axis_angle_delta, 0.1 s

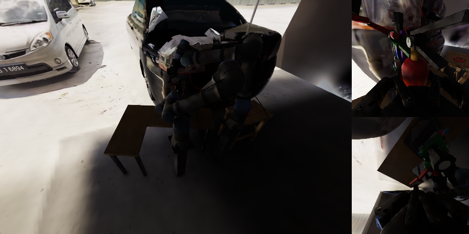R 441 188 887, -23 52 -82, -92 -40 0, 0. L 346 132 742, 61 -73 -32, -77 -64 0, 71. Camera -509 482 1448, 66 -24 -71, -35 -94 0

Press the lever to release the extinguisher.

right position: 0.0 0.2 -0.2; rotation: 0.15 0.42 0.89 0.1
left position: 0.0 0.0 0.0; gripper: 3.1
